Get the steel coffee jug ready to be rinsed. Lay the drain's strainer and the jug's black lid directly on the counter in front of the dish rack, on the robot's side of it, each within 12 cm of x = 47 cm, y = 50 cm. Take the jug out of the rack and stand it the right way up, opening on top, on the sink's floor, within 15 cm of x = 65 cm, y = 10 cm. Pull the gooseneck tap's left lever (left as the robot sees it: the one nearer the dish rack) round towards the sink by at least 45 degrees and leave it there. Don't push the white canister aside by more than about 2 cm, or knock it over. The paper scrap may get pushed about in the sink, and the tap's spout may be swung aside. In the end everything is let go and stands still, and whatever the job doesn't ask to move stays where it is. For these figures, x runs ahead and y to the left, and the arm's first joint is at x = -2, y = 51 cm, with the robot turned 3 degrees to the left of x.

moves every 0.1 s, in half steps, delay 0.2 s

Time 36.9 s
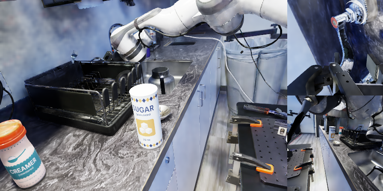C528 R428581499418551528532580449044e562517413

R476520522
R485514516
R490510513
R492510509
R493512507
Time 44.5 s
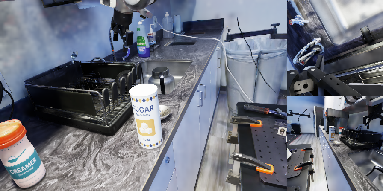C528 R467544451471590533548543424087e582455370

R457538381507520484500
R456558410507518487500
R464582460507514490500
R470600496505512491500
R476596519503510486500
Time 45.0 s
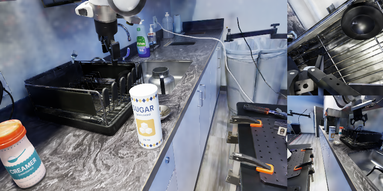C528 R460552421484592535546538420087e578455364

R474584525500508483500
R471550525501506487500
R474522525503506491500
R478502520504506496500
R482492516504506496500
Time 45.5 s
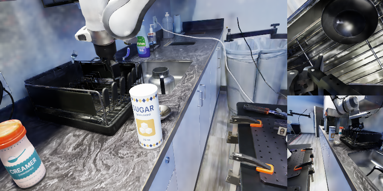C528 R459567421492594534547533418087e570460366

R486492514503506497500
R488494513503504497500
R487498510
R489502506
R493502504
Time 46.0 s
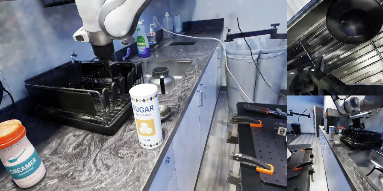C528 R458566422494594534547533418087e568461366

hold
hold
R503496500
R503496500
R503498500
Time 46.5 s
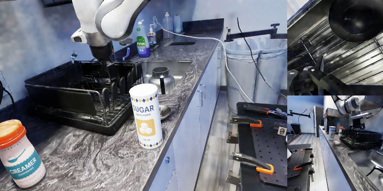C528 R456567423495594535546533418087e566462367

R506498500
R504498499
R504498499
R504498499
R504498499
R504498499
R504498499
R504498499
R504498499
R504500499
R504500499
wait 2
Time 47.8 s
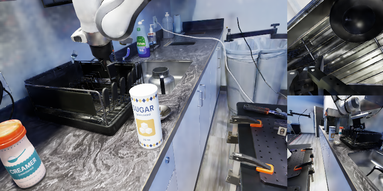C528 R457566423495594535546533418087e566462367

hold
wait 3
R503522508500500497500
R507546515500500494500
R509562522501502487500
R506568525500502483500
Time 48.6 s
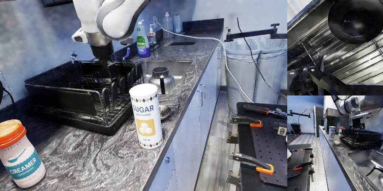C528 R458567423495594535546533418087e566462367

R499556521501502484500
R495544523503500486500
R495532523501500487500
R495524523501500490500
R498518523501500493500
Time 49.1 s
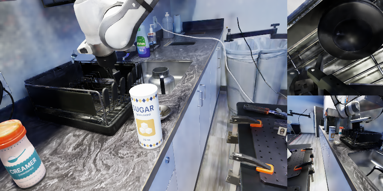C528 R462576426503594535548529417087e563465369

R499514521501498493500
R500512520
R503510520
R505510518
R509510517
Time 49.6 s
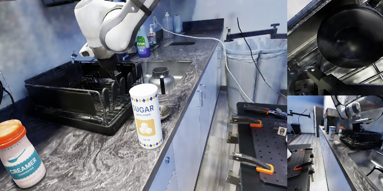C528 R464578427507593535548528417087e562466369

R506510514
R502510510
R499508507
R499506507
R499506507
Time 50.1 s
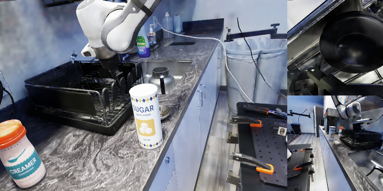C528 R465579429507593535548528417087e562467370

R499506507
R497506506
R497506503
R496506501
R496504501
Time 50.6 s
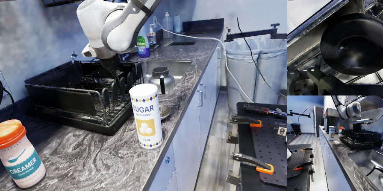C528 R466579430508593535549527417087e562467370

R494504500
R494504500
R494504500
R494502500
R494500500
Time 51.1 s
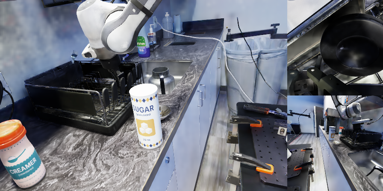C528 R466580430508593536550527418087e562467370

R494498497
R494496497
R497496497
R497496497
hold
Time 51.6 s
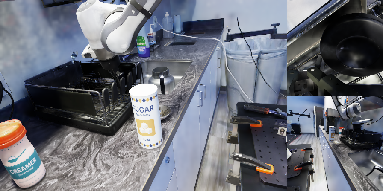C528 R465580430508593536550527418087e561467370

hold
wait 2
R501500499500500500460
R501500499500500500460
R503502500500500500460
R503502500500500500460
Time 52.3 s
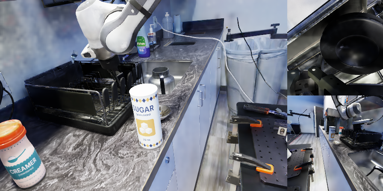C528 R465579430508593535550527418086e561467370

R503502500500500500460
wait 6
R493492482490500510490
R482484466483500520490
R472472448475500529490
R469462434470500532490
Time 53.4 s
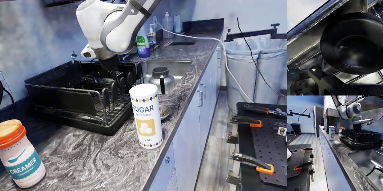C528 R464579430506594534549527417085e562467370

R479434435465498536490
R492406453464498537490
R508382474465498539490
R518368487467498537490
R522362488470498537490
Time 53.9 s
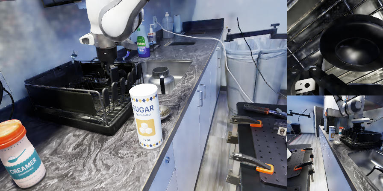C528 R457569420483598512543518412085e570461371

R522362485471498536490
R556380479482498524490
R593400473490498513490
R643438460494498503490
R677464451
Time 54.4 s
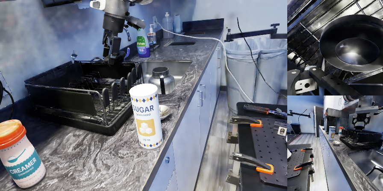C528 R461546421462592496539512409085e586453367

R700484448
R711492448
R708514451
R701532452e641496400
R649584460e585498449
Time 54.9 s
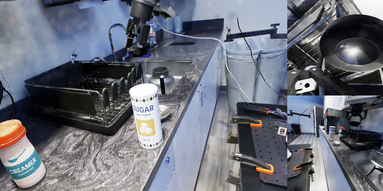C528 R487543417462592495539511409085e603447355

R594628468
R541662478
R510682487
R493682499
R486678506
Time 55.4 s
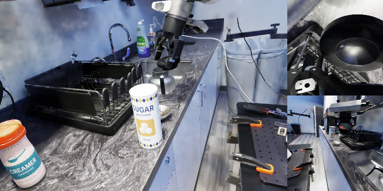C528 R510561412462592495539511409085e613446349

R483646509
R483616512
R478582512
R475560512
R475536509
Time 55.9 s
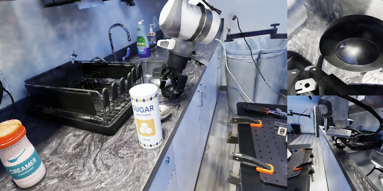C528 R511591411463593494539510409085e595449362

R477518506
R479508502
R483508498
R484508499
R486508497
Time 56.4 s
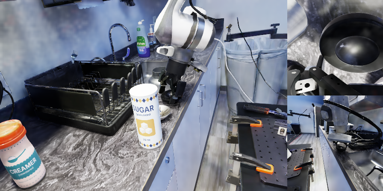C528 R510594412463593495539510409084e589451365

R487508499
R491508497
R496508499
R500506497
R503506497
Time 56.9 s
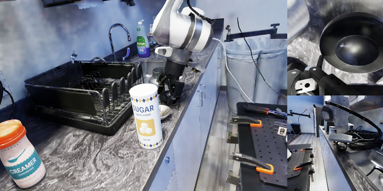C528 R508595412462592495540511409084e588451365

R504506496
R506506497
R506506497499500499514
R506506497
R506506497
R504504499
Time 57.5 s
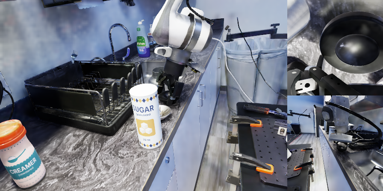C528 R508595412462592495540511409086e588451366

R500496500
R497488503
R496486504
R497486503
R499488501
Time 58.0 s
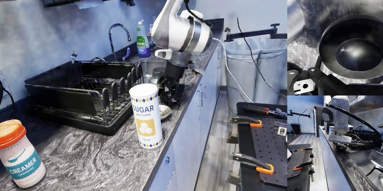C528 R508597412463593494540510409087e587452366

R503490500
R500474497
R497460494
R496442490
R498432484
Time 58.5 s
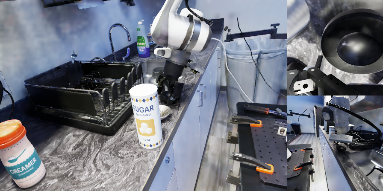C528 R507595413462592495540512409087e588451365

R524406475
R546386472
R567370468
R581362467
R581382470
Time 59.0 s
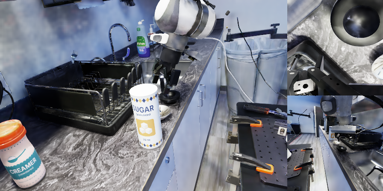C528 R505580412462592496541513410087e599448359

R574408474496504496500
R558450480497504494500
R542482485498504493500
R531504491497502492500
R524514492497502492500
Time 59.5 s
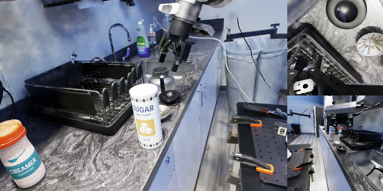C528 R514559409459591496541514410087e619446345

R520516497496502493500
R517514497496504493500
R516510498496502493500
R508506500
hold
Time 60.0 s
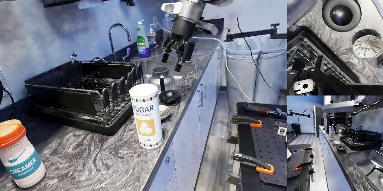C528 R516560408461592495541512410087e621446344

hold
R497498500
R496498501
R496498501
R496498501
R496498501
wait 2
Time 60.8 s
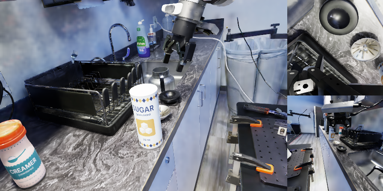C528 R517560408463593494541511409087e621446344

hold
hold
hold
hold
hold
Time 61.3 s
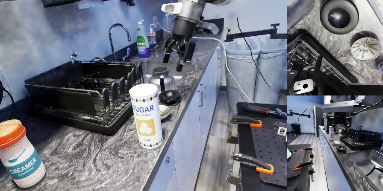C528 R517560408463593494541511409087e621446344

hold
hold
hold
hold
hold
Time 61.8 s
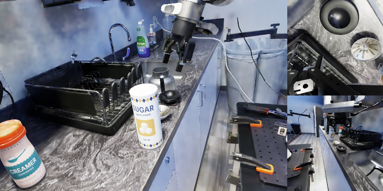C528 R517560408463593494541510409087e621446344

hold
hold
hold
hold
hold
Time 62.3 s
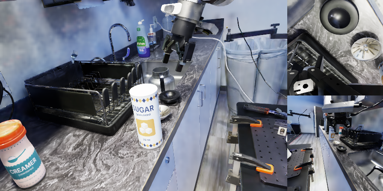C528 R517560408463593494541510409087e621446344

done
